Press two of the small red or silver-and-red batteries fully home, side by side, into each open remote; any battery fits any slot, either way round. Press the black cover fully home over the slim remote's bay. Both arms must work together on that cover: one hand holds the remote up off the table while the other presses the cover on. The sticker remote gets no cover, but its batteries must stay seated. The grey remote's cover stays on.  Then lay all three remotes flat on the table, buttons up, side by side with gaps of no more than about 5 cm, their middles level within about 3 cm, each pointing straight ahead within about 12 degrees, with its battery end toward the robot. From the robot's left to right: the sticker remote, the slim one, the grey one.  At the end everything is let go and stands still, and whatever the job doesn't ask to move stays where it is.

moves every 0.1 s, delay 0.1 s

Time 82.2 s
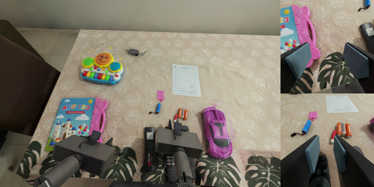C561 R537641293513563576599500483024e583579212 L463630272515586548596499473059e413600201

R512504516499504500500
R506508508
R502511502
R500507500
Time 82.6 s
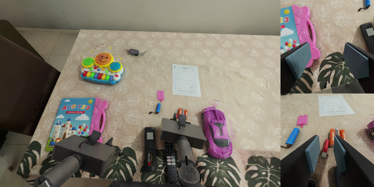C561 R542643299517564575598500478024e580577212 L463630272515586548596499473059e413600201

R500502500
hold
hold
hold
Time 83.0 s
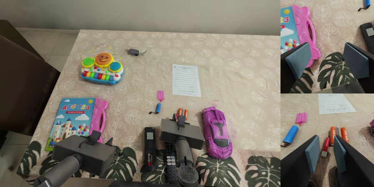C561 R542644299517564575598500478024e579578210 L463630272515586548596499473059e413600201

R499504499
R499508499500501501500
R499510499
R499509499
R499505499
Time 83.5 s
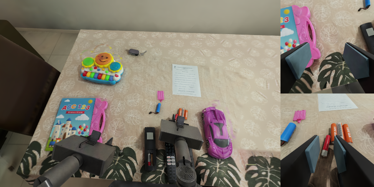C561 R542647299517564575597501477024e576578208 L463630272515586548596499473059e413600201

hold
R499500500500500500475
R500500500500500500475
R500500499500500500490
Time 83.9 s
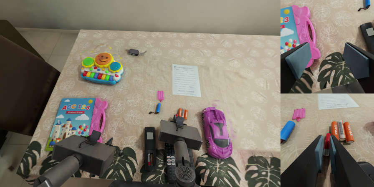C561 R542648299517564575597501477010e575578207 L463630272515586548596499473059e413600201

R500500500500500500491
R500500500500500500491
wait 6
R500489500
R500478500
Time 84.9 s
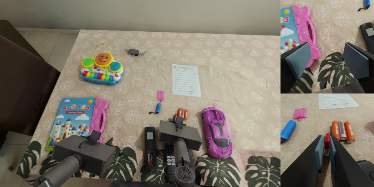C561 R541648298517564575597501477010e576578208 L463630272515586548596499473059e413600201

R496476493499498500491
R491479482498496500491
R484488470497494501491
R481496462496493501491
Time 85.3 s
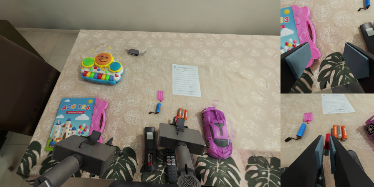C561 R538639292514566574598500481010e583578213 L463630272515586548596499473059e413600201

R479499458496492501491
R479499458496491501491
R479500458495491501491
R479500458495492501491
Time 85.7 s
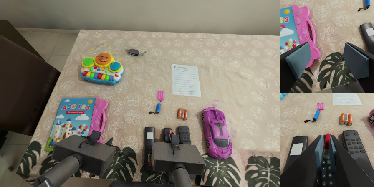C561 R529638275504570571600500494010e587581212 L463630272515586548596499473059e413600201

R479499458496492501491
R479499458496491500491
R482499463496492500491
R484499469497494501491
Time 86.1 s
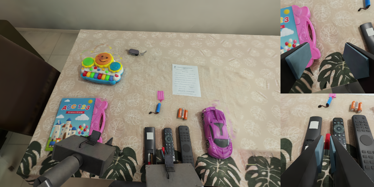C561 R521637258496574567600501505010e587584209 L463630272515586548596499473059e413600201

R487502479498496501491
R489504487498497500491
R491506497
R493507504
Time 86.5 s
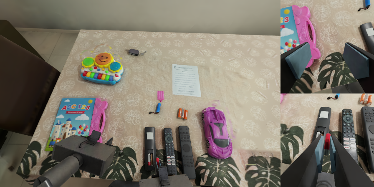C561 R515638250491576564599502511010e585585207 L463630272515586548596499473059e413600201

R497504504
hold
hold
hold
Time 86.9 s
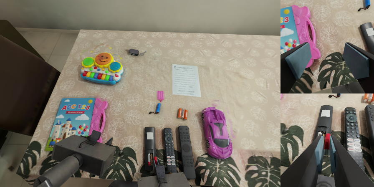C561 R514640251491577564599502511010e583584206 L463630272515586548596499473059e413600201

R498502503
R496504505
R495505506501500500491
R495505506
R495505505501501500491
